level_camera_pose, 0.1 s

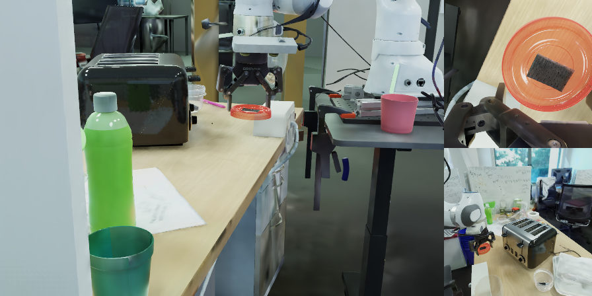R 63 267 1164, -3 100 0, -99 -3 -15, 87. Camera 344, 0 29 96, 100 0 0
R516567541497600500401497485087

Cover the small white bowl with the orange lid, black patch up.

R516563551496600501401496490067
